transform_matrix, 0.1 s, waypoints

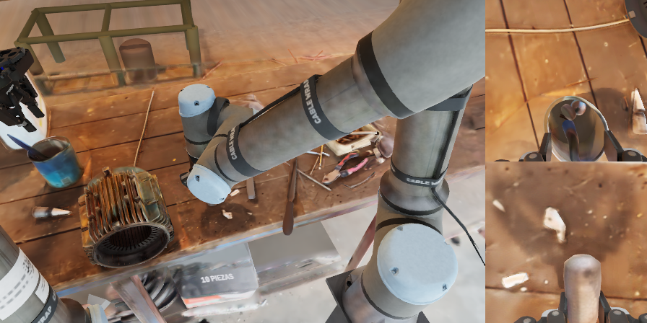R 393 -73 29, 1 0 -100, -9 100 0, 30. L 602 310 206, -5 -21 -98, -97 26 0, 52. Camera -127 -3 715, 64 -21 -74, -30 -95 0
right matrix: -0.996 -0.092 0.005 0.393 -0.092 0.996 -0.003 -0.073 -0.005 -0.004 -1.000 0.029; gripper: 0.030
left matrix: -0.250 -0.967 -0.052 0.602 -0.945 0.255 -0.205 0.310 0.212 -0.002 -0.977 0.206; gripper: 0.052

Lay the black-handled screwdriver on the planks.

right matrix: -0.996 -0.085 -0.005 0.393 -0.085 0.996 -0.005 -0.073 0.005 -0.004 -1.000 0.022; gripper: 0.000
left matrix: -0.254 -0.966 -0.055 0.602 -0.944 0.260 -0.205 0.310 0.212 0.000 -0.977 0.206
